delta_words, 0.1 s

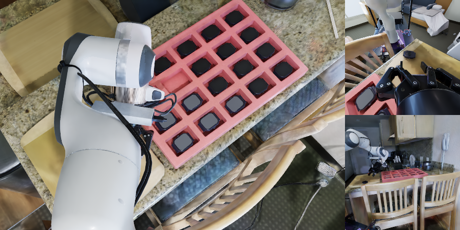R -126 776 160, -13 61 -78, -99 1 17, 66. Camera 848, 0 94 35, 100 0 0

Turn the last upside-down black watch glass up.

R left 2 down 3 near 25 tipnear 5 cw 5 tipleft 1 close 1
